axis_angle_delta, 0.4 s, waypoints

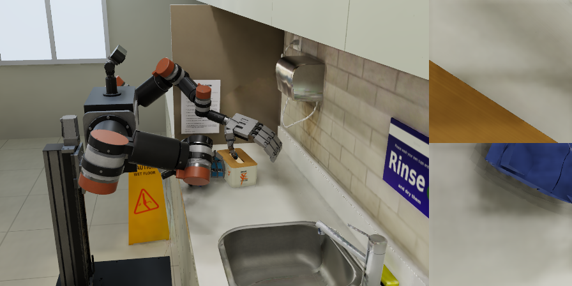R 348 -14 22, 11 -4 -99, -93 -36 -9, 84, tips -101 -51 144, -129 -154 145, -99 -168 142, -71 -184 139. L 574 34 116, 19 35 -92, 97 -21 12, 143, tips -103 38 147, -158 206 126, -126 220 127, -95 235 127. Camera 173 -1768 840, 13 93 -34, 99 -14 0

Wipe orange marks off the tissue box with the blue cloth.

right position: 0.0 -0.4 0.0; rotation: 0.70 0.72 -0.01 0.7; gripper: 8.6; thumb: 0.0 0.0 0.0; ring: -0.1 -0.1 0.0
left position: 0.3 0.0 0.1; rotation: -0.82 0.57 0.07 0.3; gripper: 14.4; thumb: 0.0 0.0 0.0; index: 0.0 0.1 -0.1; middle: 0.0 0.0 0.0; ring: 0.0 0.1 0.0
